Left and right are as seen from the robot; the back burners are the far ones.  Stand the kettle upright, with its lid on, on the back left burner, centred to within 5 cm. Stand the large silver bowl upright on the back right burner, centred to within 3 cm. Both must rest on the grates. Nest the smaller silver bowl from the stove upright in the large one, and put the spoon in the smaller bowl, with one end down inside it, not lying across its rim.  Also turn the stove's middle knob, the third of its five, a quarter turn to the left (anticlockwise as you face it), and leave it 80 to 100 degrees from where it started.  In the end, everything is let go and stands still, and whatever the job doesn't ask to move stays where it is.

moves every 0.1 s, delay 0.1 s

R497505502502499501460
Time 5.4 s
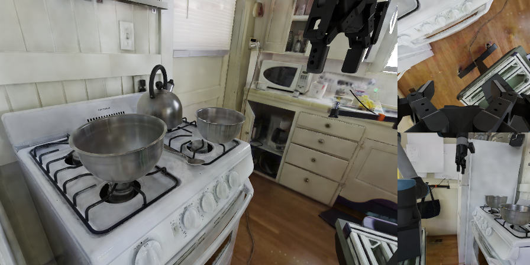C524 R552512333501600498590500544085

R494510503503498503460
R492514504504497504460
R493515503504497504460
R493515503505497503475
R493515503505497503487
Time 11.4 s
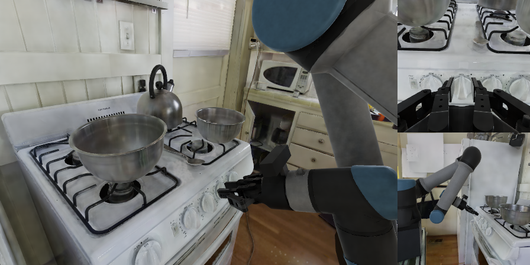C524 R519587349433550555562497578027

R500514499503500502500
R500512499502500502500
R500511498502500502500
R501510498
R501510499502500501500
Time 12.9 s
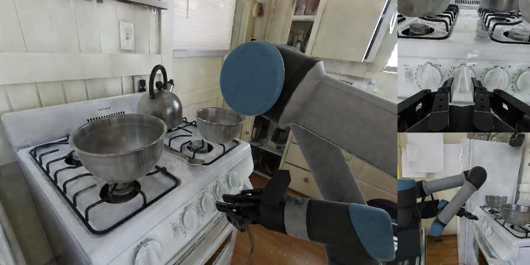C524 R519596349428539558561496579027

R501504499
R501504499500500500500
R501504499
R501505499501500501500
R501504499
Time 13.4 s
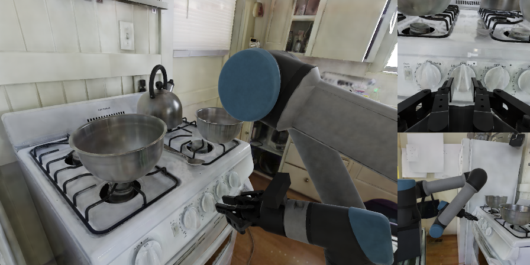C524 R519597349428538558561495579027

R501505499
R501504499
R501505499
R501504499501500500500
R501503499
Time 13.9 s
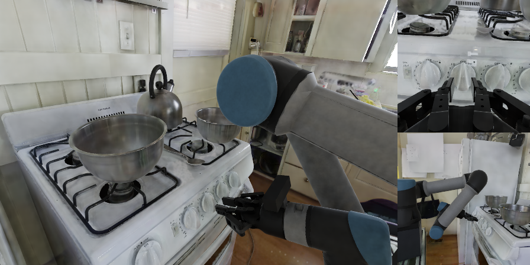C524 R519599349428537558561495579027

R501502499
R500502499
R500502499
R501502499
R501501499
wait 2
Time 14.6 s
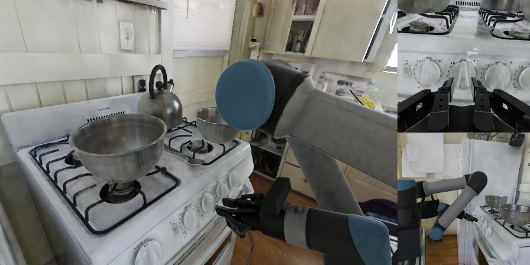C524 R519599348428536559561495579027

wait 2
R498501502
R496502503499500501500
R495502505
R496501505
R496501505500501501500
R496501505
R496500504
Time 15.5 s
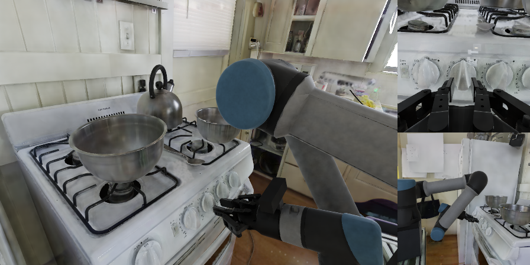C524 R518601350428537559562496579027

R497499504
R496499503
R496499504
R496499503
R497499503
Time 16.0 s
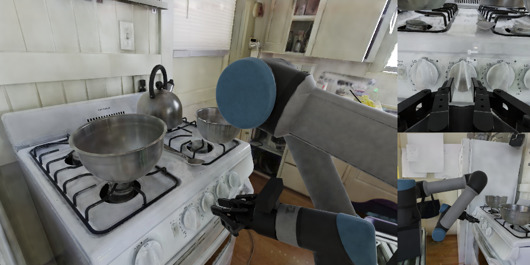C524 R517602351428537559562496578027

R497499503
R497498503
R497498503
R497499503
R497499503
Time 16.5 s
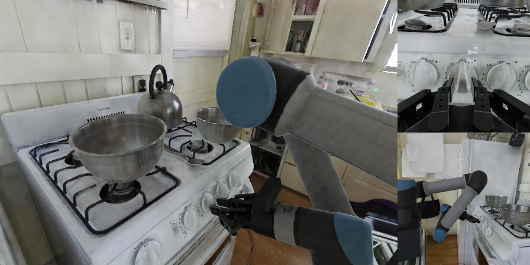C524 R516602352428537559562496578027

R497499503
R497499503
R496499503
R496499503
R497498503
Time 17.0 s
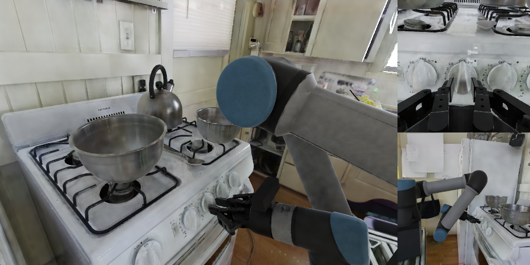C524 R515603352428537559562496578027

R498498502502499498500
R499498502505498496500
R499498501513494490500
R499497501519490486500
R499498500527486479500
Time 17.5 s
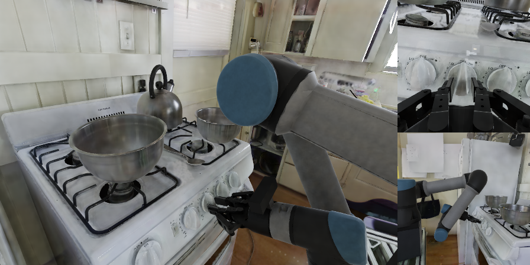C524 R515602353428537559557484580027

R499499501531484475500
R500499501536482471500
R500499501538481469500
R500499501539481468500
R499499501539481468500
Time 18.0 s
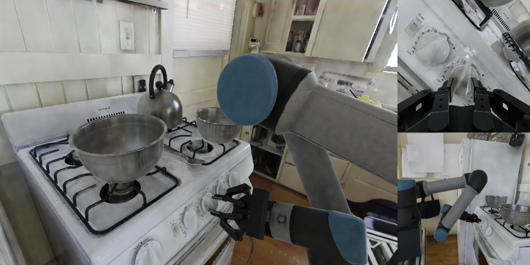C524 R514602353428537559511422562027

R499499501537481470500
R499499501535482472500
R499499501529485477500
R499500500525487480500
R499500500517491486500
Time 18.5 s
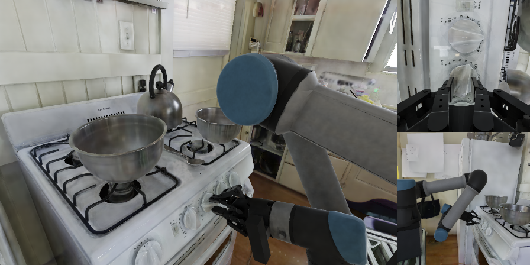C524 R514602353428537559466407516027

R500500500512494490500
R500500501505498496500
hold
hold
hold
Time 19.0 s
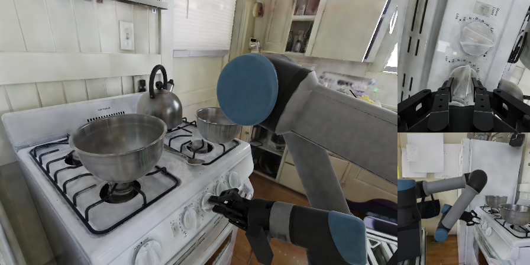C524 R514602352428537559455411501027

R504497497499501501523
R508494494498501502523
R512493491497501502521
R511494491497501502509
R508491494497501501500
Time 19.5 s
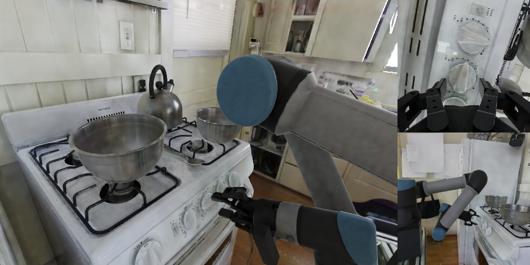C524 R517600350428537559457410503050

R504487498497501500500
R502483500497501499500
R501482501497501499500
R501482501497502500500
R501482501497501500500
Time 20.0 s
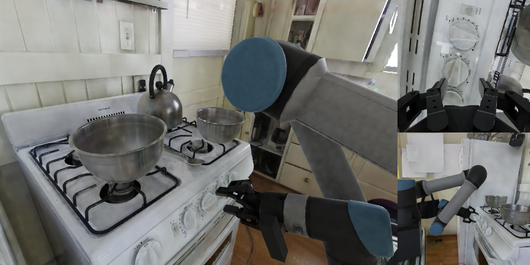C524 R519594349429540558456410509050

R501482501497501500500
R500482501497501499500
R499482501497501499500
R499482502
R500482502498501500500
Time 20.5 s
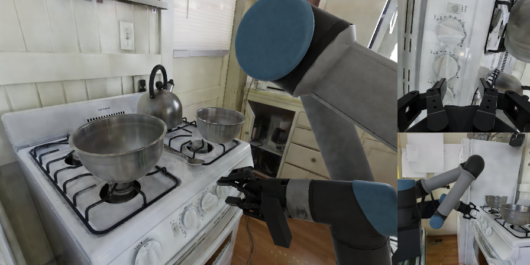C524 R519587350431544557455412514050

R500482502497501500500
R500481502497501499500
R499484501498501499500
R499484502498501499500
R499484503
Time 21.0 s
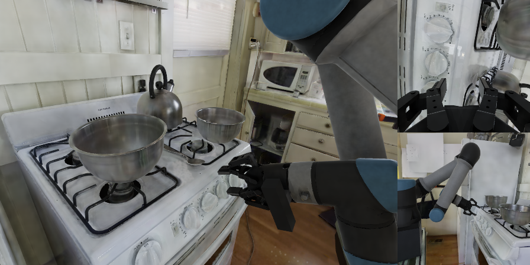C524 R519580350432547556454413518050

R499482504497500500500
R498482504
R498482504497501500500
R499482504498501499500
R499482504497501499500
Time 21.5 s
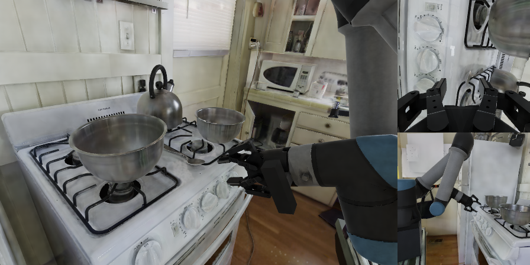C524 R518573352433550555453414522050

R499485504
R498485505498500500500
R498486506
R497484508498500499500
R497484508
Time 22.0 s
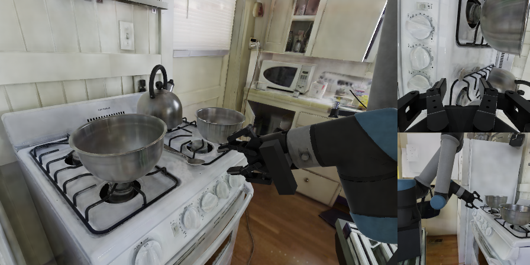C524 R518567354434553553452416525050

R496483509498500500500
R496483508
R496484508498499500500
R497486507
R496487509
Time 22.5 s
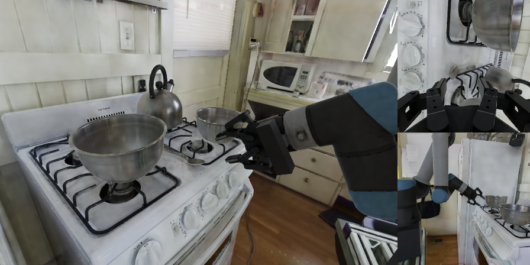C524 R516561357435556551451417527050

R495487510500499500500
R494486512
R494486512499499499500
R494487512
R495486512499499500500
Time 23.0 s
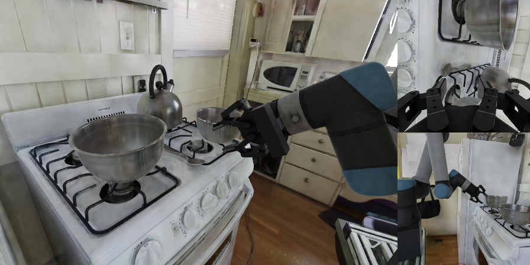C524 R514556362435558549449419528050

R495486512
R495487510500499500500
R494489510500499500500
R494489511500498500500
R494488513
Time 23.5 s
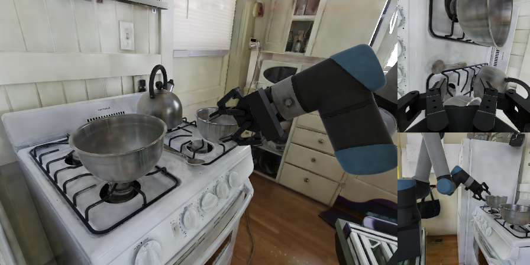C524 R512551366434559548448419528050

R494488513500498500500
R494488514
R494488514
R493487513500499500500
R494489511
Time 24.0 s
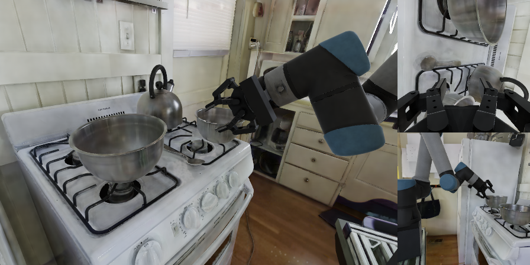C524 R509547372434559546447420528050

R494489511500498500500
R495489512
R494488513500498500500
R494488513
R494488513500498500500
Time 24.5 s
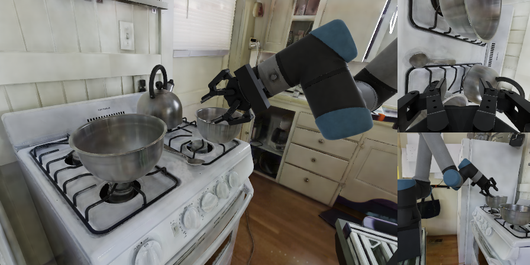C524 R506543376433560544446420527050

R494487513
R494487513500498500500
R495489511
R495489512
R494489512500499500500
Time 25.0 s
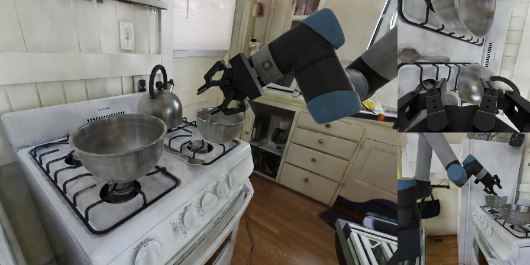C524 R504539382433561542445421526050

R493487514
R494488513500498500500
R494488513
R494488513500498500500
R493487514
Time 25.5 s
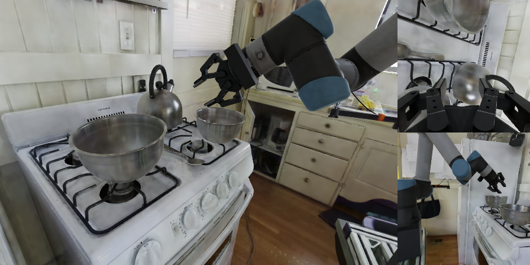C524 R501535387432562540444421526050

R495489512500498500500
R495490512
R495491512500498500500
R493490514
R493491514500498499500
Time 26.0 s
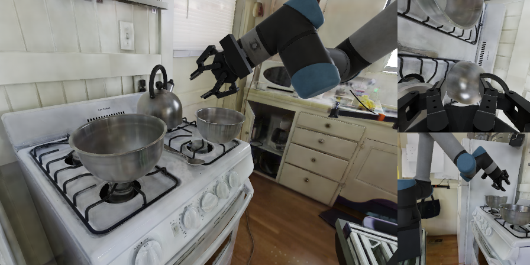C524 R498531392431562538443422524050

R493491514
R494491514
R494492514499499500500
R495494512
R494494513499498500500
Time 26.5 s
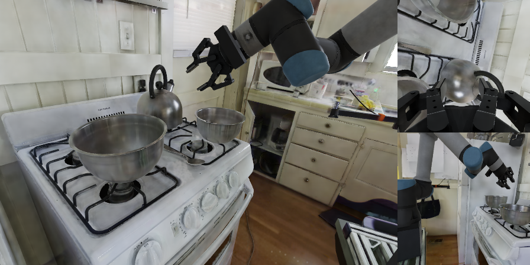C524 R495528398431563536442422524050

R494494513
R493493515500498500500
R494494514
R493494515500498499500
R494494515
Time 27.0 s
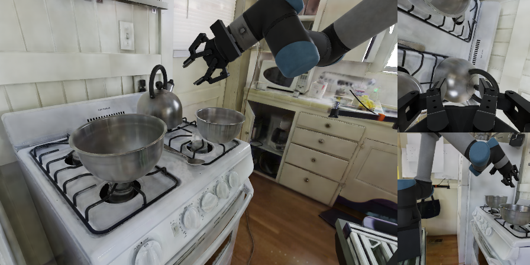C524 R493525403431563534441423523050

R493493515
R495494513499499500500
R494495513
R494496514499498500500
R493495515
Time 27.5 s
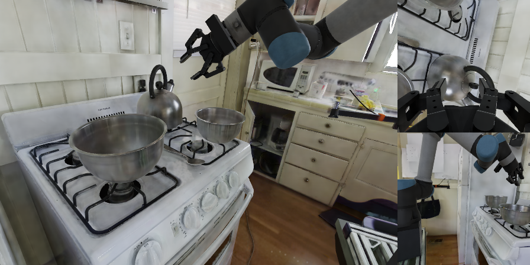C524 R490522409431564532440423522050

R493495515500498500500
R493495515
R493495515499498499500
R493495515
R495495513
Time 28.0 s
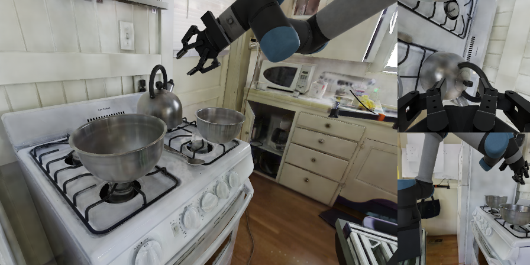C524 R486520415430565530439424521050

R495497514
R494497514500499500500
R493497516500498500500
R493496515
R493496516499498500500
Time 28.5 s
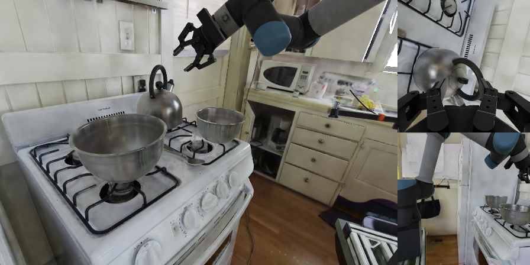C524 R484518421430565529438424520050

R493497516
R493497516499498499500
R494497513
R494497513
R494498514
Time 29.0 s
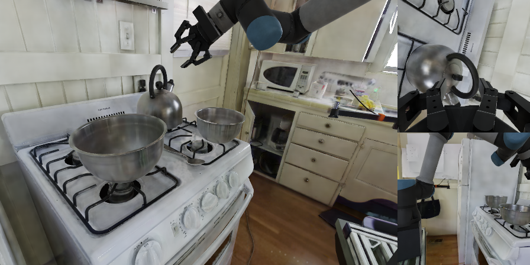C524 R480516427430566526437425520050

R494498515500499500500
R494498514
R495499512499498500500
R495499511
R496499510
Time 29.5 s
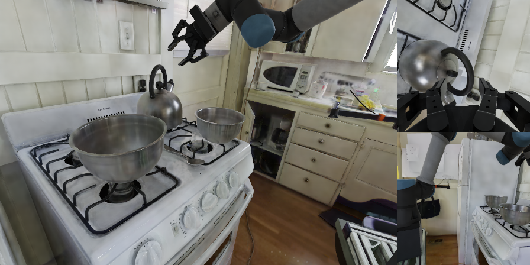C524 R478515433430567525436425519050

R496499510
R497500509
R497500508500499499500
R499500506
R498500506
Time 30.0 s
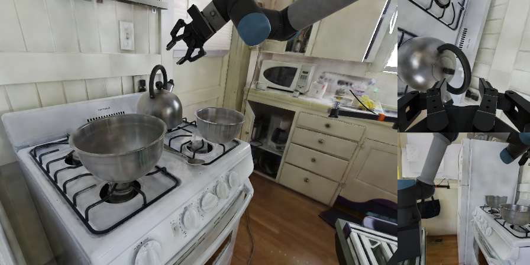C524 R476515436430567524436426518050

R498500506
R498500506
R498500505
R498500505
R498500505
